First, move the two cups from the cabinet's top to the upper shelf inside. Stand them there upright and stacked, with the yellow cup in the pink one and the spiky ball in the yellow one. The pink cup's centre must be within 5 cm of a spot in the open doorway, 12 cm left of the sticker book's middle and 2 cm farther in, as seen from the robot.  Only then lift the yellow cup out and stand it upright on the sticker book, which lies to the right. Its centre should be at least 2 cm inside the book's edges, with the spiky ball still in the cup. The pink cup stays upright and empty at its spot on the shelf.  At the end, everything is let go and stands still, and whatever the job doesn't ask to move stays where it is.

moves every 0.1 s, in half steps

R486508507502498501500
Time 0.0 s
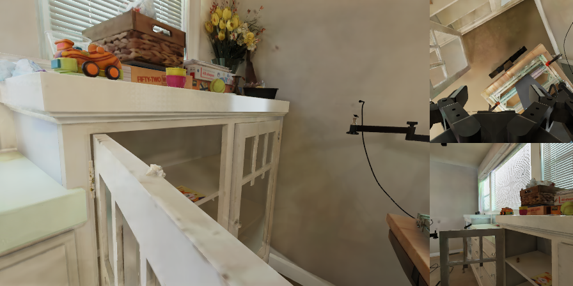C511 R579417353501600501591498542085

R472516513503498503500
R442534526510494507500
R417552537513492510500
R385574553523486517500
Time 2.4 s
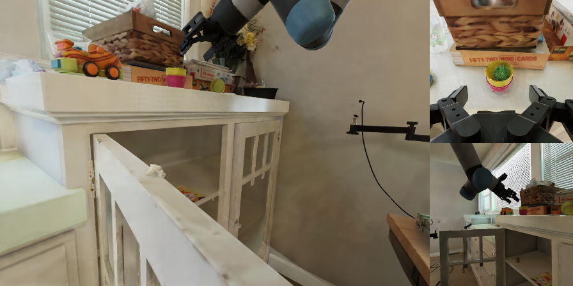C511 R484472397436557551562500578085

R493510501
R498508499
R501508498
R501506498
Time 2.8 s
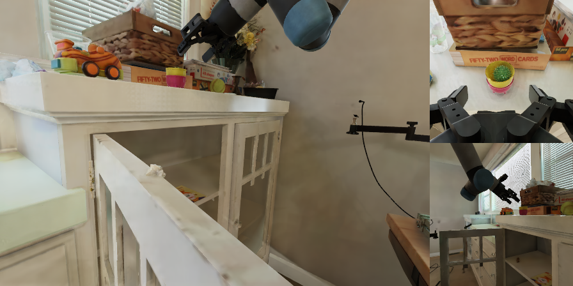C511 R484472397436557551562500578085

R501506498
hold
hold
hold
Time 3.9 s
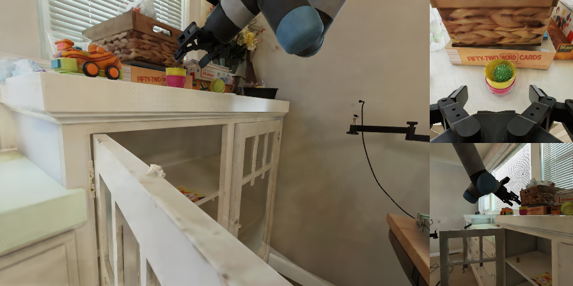C511 R480477400436557551562499579085

R440562554
R447552548
R455544541
R466532531
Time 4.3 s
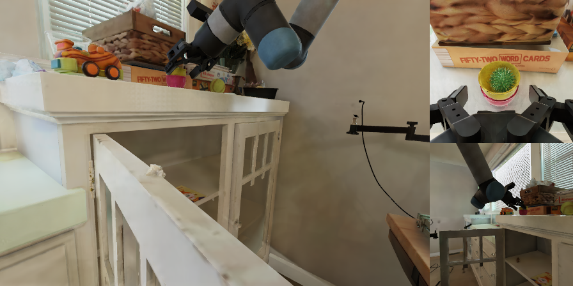C511 R474484405436557551562499579085

R476522524
R484514517
R491506511
R497502507
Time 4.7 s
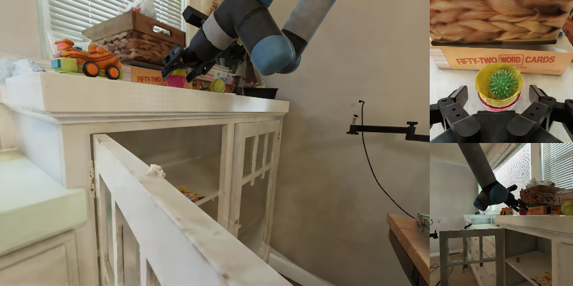C511 R471486407436557551562499579085

R498500505
R500500504499500502460
R500500504499500502460
R500500504499500502460
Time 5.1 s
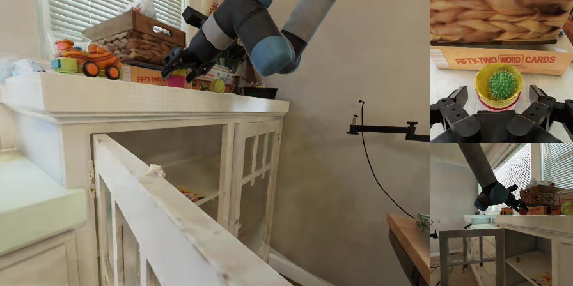C511 R471486407436558551562500579079

hold
R499498502500500500460
R500498500500500500460
R500498500500500500460
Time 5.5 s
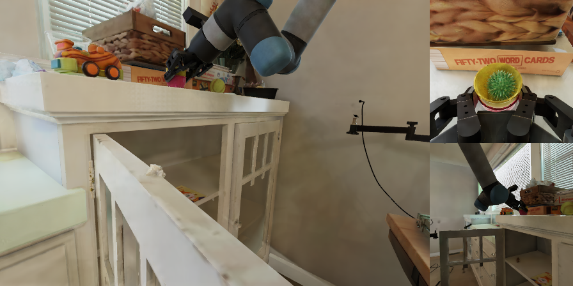C511 R471486408436557551562500579052

R500500500500500500460
R500498500500500500460
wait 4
R501488498
R503478497
R505464494
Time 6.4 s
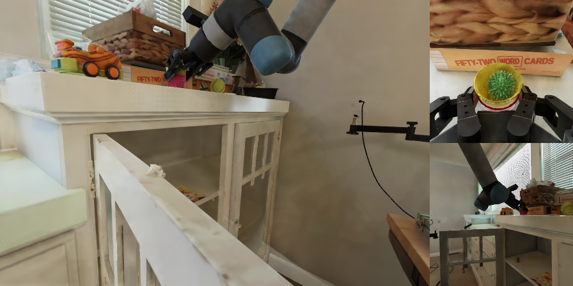C511 R471486408436557551562500579052

R508454493
R508456493
R508460493
R505472494
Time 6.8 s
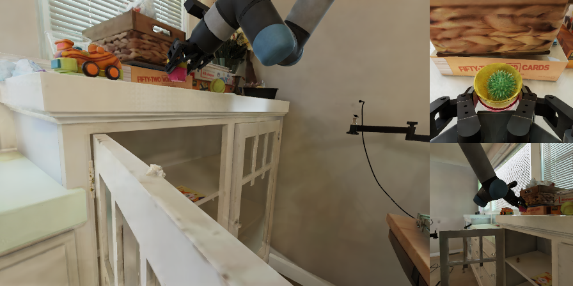C511 R472480407435557551562500579052

R504482495
R502490496
R502496496
R502498496
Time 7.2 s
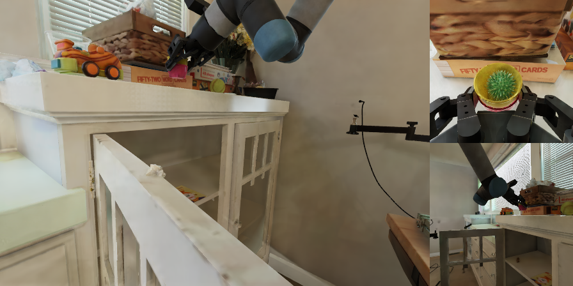C511 R472479407436557551562500579052

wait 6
R513498491
R524496480
R551494460
R573490441
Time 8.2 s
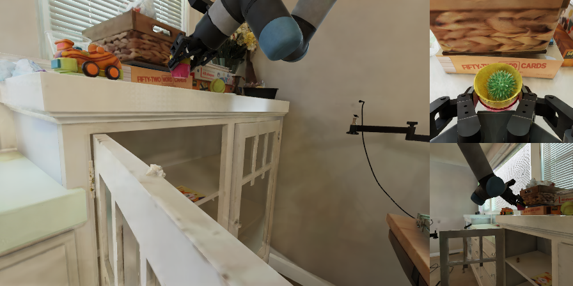C511 R474479405436558550562500579052

R601494419
R620496401
R620520401
R616544406
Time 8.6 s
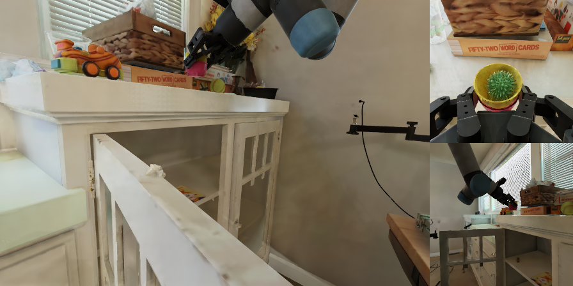C511 R488479394436558550562500579052

R592586423
R571622440
R545662459
R528692473
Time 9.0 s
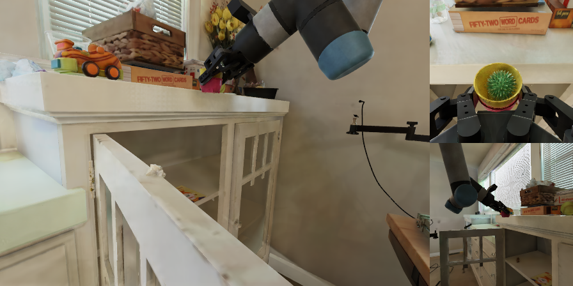C511 R497489386435557551562500579052

R515710482
R507722490
R500726496
R496730498
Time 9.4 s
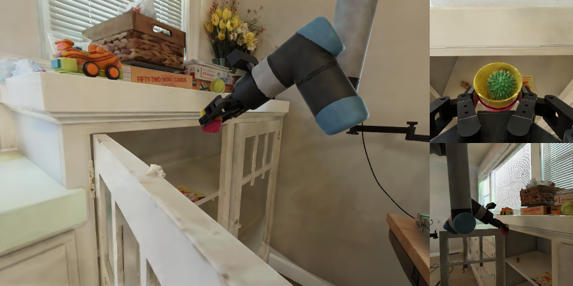C511 R498517385436557551562500579052

R486728507
R475728515
R455720530
R436712543
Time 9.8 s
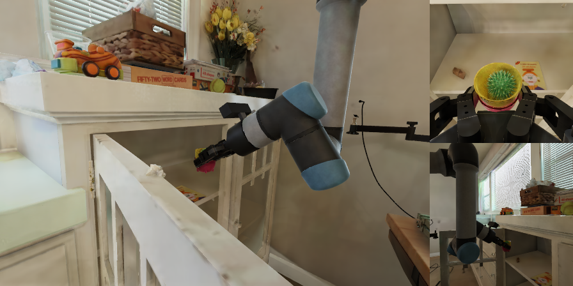C511 R495543386435557551562500579052

R412694563
R393678579
R373650594
R360626608
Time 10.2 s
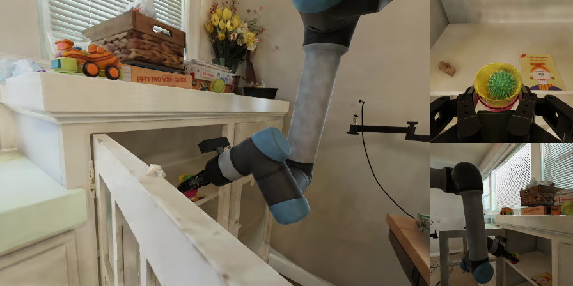C511 R483564395435557551562500579052

R357594610
R360568609
R378556598
R395550584
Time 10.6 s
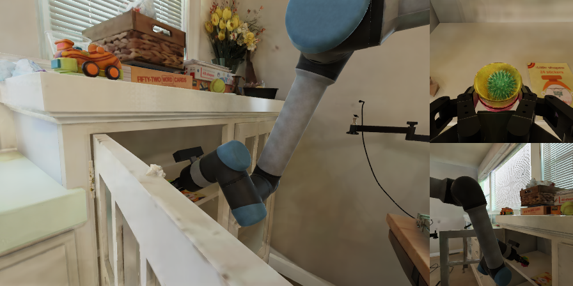C511 R465573408435557551562500579052

R425554563
R450558543
R472554527
R486550516
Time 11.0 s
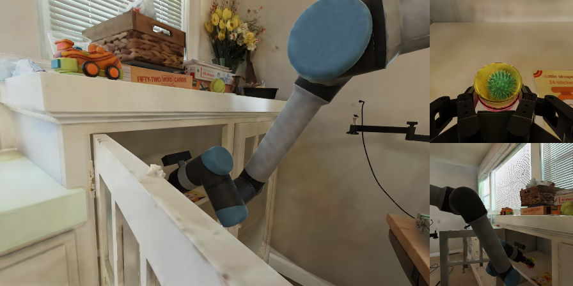C511 R458578414435557551562500579052

R496538509
R500528504
R503518503
R504514502
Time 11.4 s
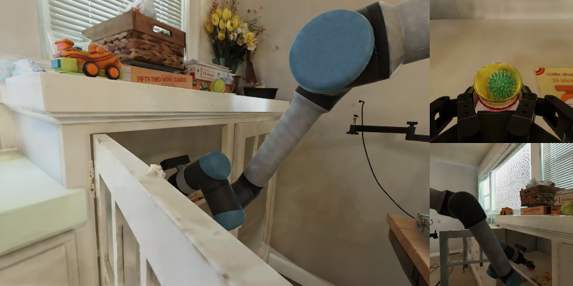C511 R457581414435557551562500579052

R504510502
R504506502
R504502502500500500524
R502500501500500500524
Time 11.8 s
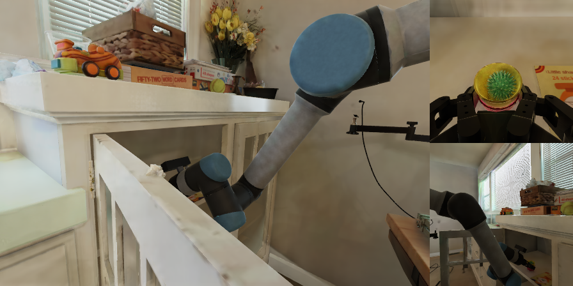C511 R457583415436557551562500579052

R500498500500500500524
R501496498500500500524
R497482501500500500523
R497466503500500500508
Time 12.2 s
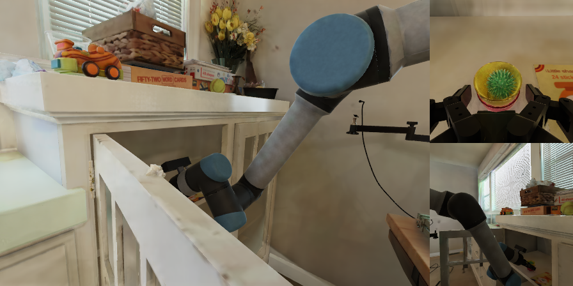C511 R458583415436558550562500579076

R493456506
R490450507
R490458507
R491468505
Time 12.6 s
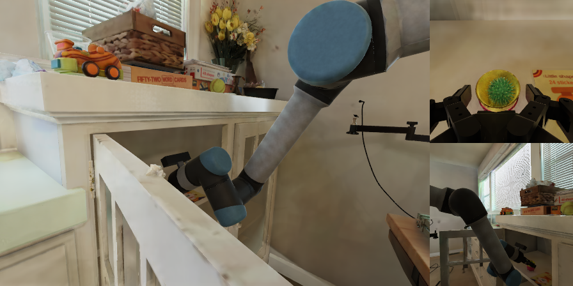C511 R457579415436558550562500579076

R494478504
R494484504
R495488502
R495492502
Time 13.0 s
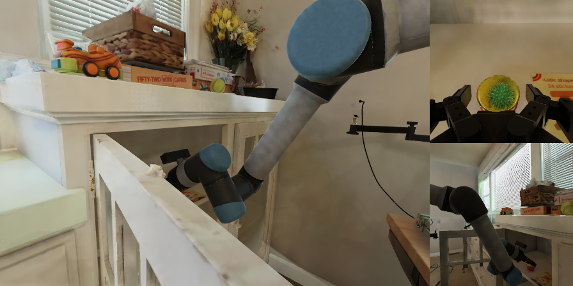C511 R457577415436558550562500579076

R497496501
hold
hold
hold
hold
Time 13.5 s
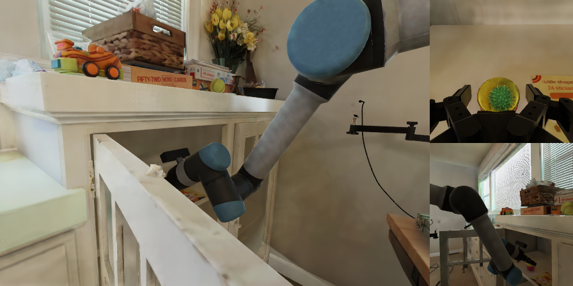C511 R456576416436557551562500579076

R500502500500500500460
R500502500500500500460
R501502498500500500460
hold
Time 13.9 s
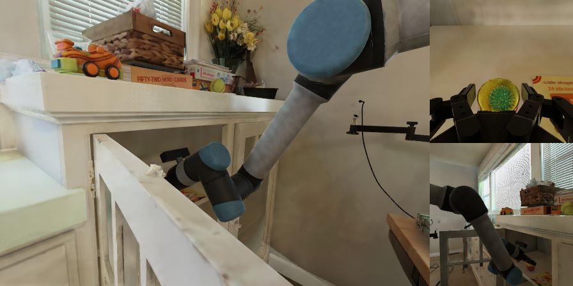C511 R456576416435557551562500579058

R501504498500500500460
R501504498500500500460
R501504498500500500460
R503504499500500500460
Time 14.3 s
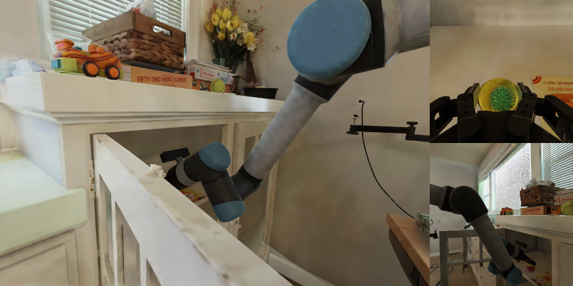C511 R456576416435557551562500579052

R503504499
R503504499
R503504499
R501504498
R501496498
R501488498
R501472498
R501456498
R500452500
R497450503
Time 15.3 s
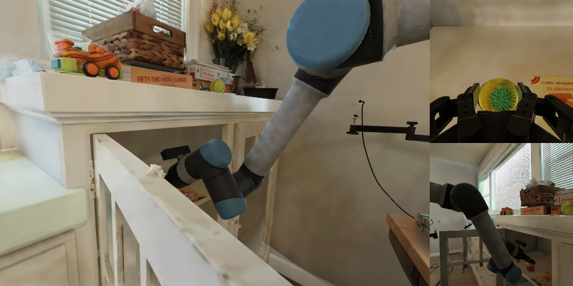C511 R457573415436558550562500579052

R497458503
R494468504
R494476504
R494480504
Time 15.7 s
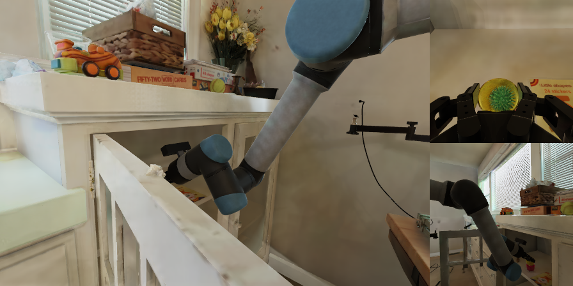C511 R457571415436558550562500579052

R494482504
R494482504
R494484504
R497488503
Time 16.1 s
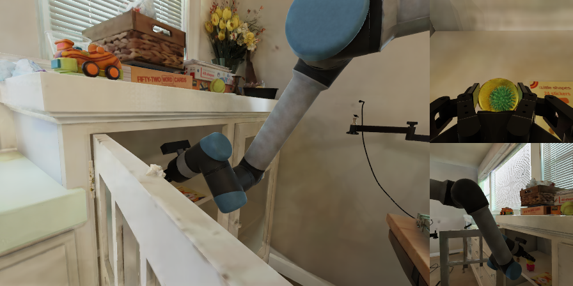C511 R457569415435557551562500579052

R497494503
hold
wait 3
R510504511
R520504524
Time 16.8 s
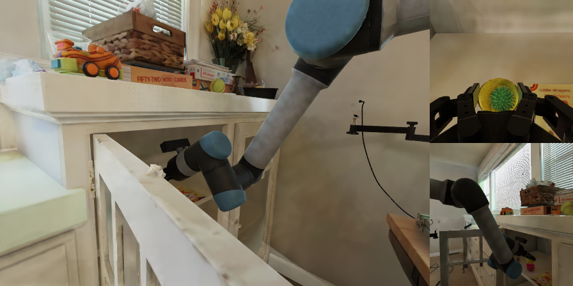C511 R456568416435557551562500579052

R537506548
R552506568
R567506588
R578504604
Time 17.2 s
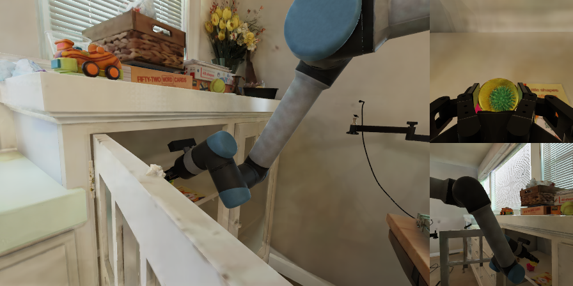C511 R462569423435557551562500579052

R581514607
R579524607
R566540587
R555558567
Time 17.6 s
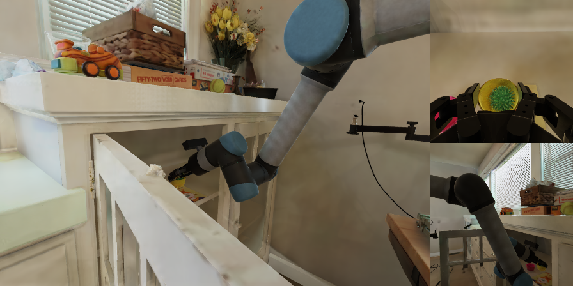C511 R470571435435557551562500579052

R539562544
R527562528
R518554515
R512546508
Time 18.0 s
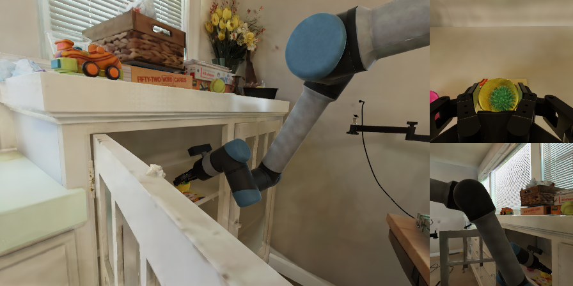C511 R473577440435556551562500579052

R510534502
R507526499
R507518499
R507514499
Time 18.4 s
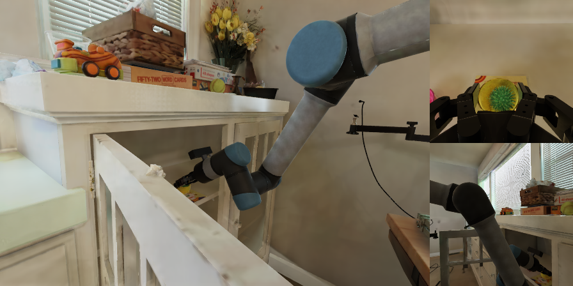C511 R473579440435556551562500579052

R505512498
R505512498
R505510498
R505508498
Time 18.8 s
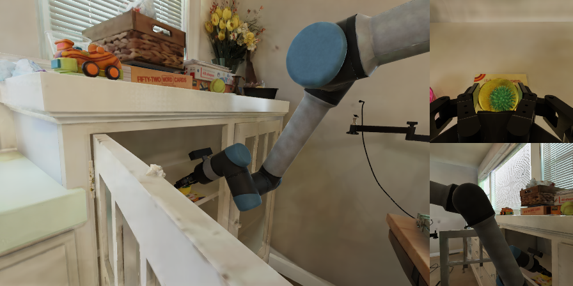C511 R474580440435557551562500579052

R503506499
hold
hold
hold
R500500500498500499526
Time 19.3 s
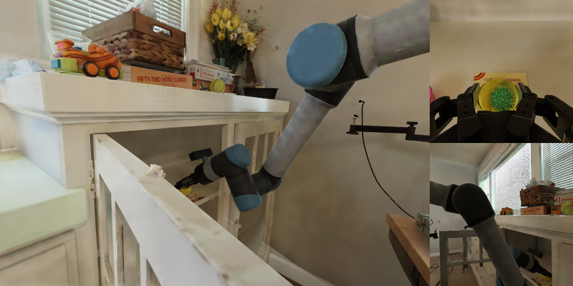C511 R474580440435557551562500579052

R500500500499500497526
R500500500499500497526
R500498500501500498526
R511496490500500500525
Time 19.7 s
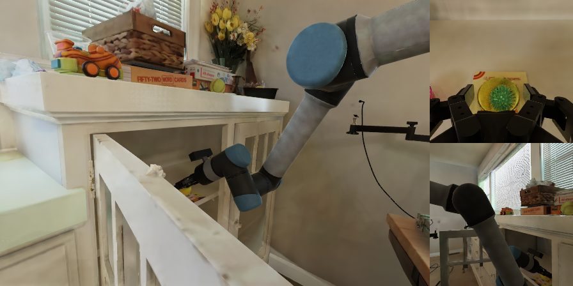C511 R474581440436558550562500579068

R521490483500500500510
R545482464500500500505
R565472449502500501505
R586464432502500501507
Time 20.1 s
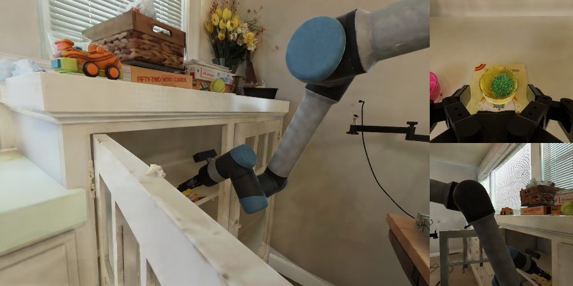C511 R478581437436558550562500579078

R603460420501500503507
R600458421
R596460425
R576464440
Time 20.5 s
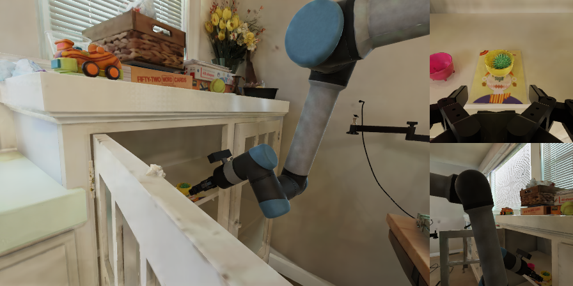C511 R492578426436558550562500579085

R558468454
R537474471
R521480483
R508484493
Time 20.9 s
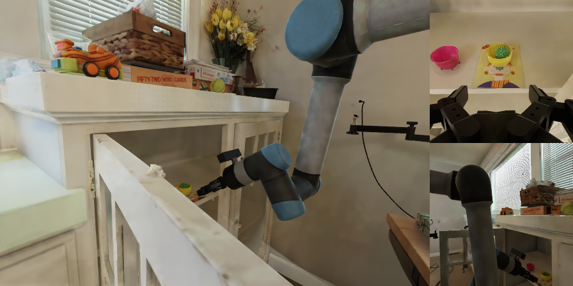C511 R498576421436558550562500579085

R501486498
R497486501
R497486503
R496488505
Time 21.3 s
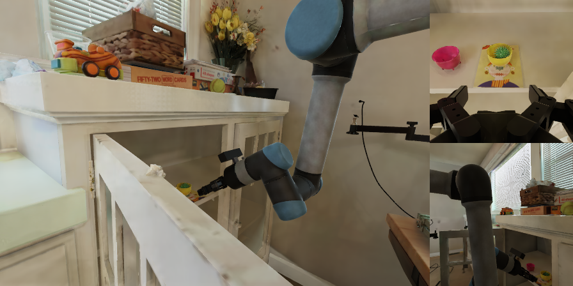C511 R498575421436558550562500579085

R497492503
R497494503
hold
hold
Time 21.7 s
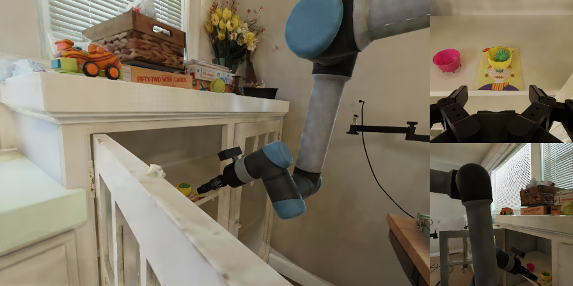C511 R498574421435557550562500579085

hold
hold
hold
hold
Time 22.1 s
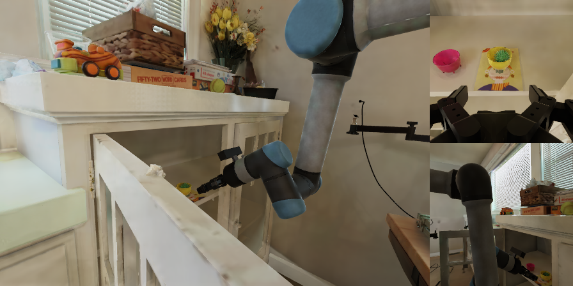C511 R498574421435557551562500579085

hold
hold
hold
hold
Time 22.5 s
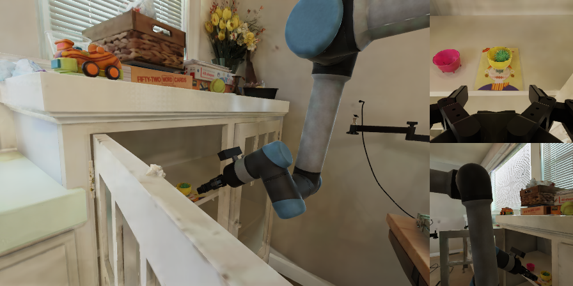C511 R498574421435557550562500579085

hold
hold
hold
hold
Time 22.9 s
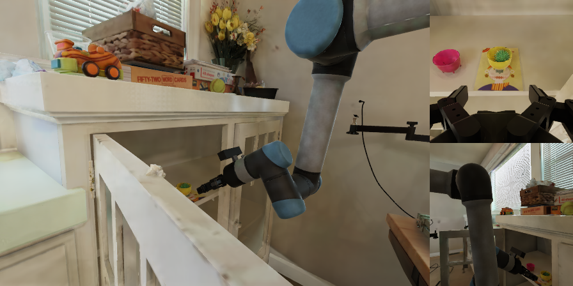C511 R498574422435557550562500579085

done
